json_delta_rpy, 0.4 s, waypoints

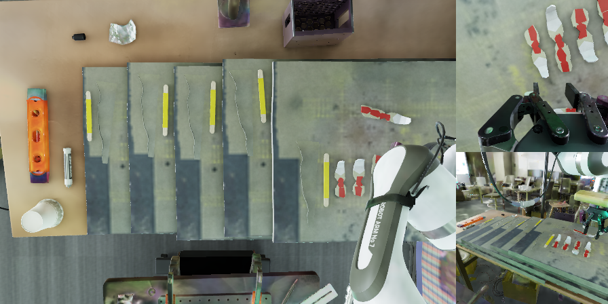R 553 -390 158, 0 2 -100, 36 93 2, 46. Camera 614 9 1046, -6 -1 -100, 2 -100 1

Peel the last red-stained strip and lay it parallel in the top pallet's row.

{"arm": {"position": {"x": 33.2, "y": -8.1, "z": 9.6}, "rotation": {"roll": -1.0, "pitch": 0.4, "yaw": -34.0}, "grip": 0.52}}
